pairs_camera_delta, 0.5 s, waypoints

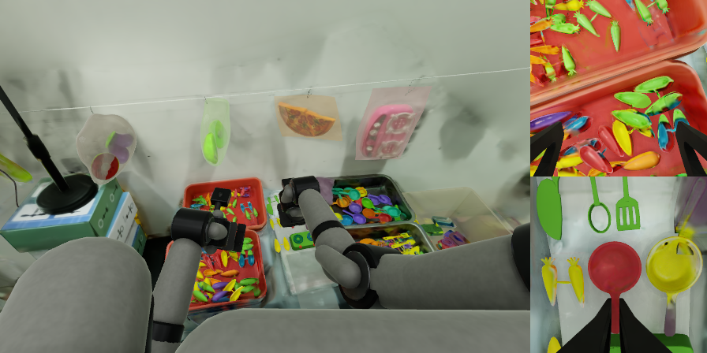R 85 143 840, -6 46 89, 98 -13 13, 6. L -113 158 700, 8 28 96, 98 13 -12, 89. Base. Camera 739, -1 -70 -71

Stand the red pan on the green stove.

R: position x=+11 y=+3 z=-46 rotation rx=-0.6 ry=+0.2 rz=+0.2 grip=-6 | L: position x=-1 y=-1 z=+0 rotation rx=+0.5 ry=-0.5 rz=+0.2 | base forward=+0 left=+0 turn_left=+0.0
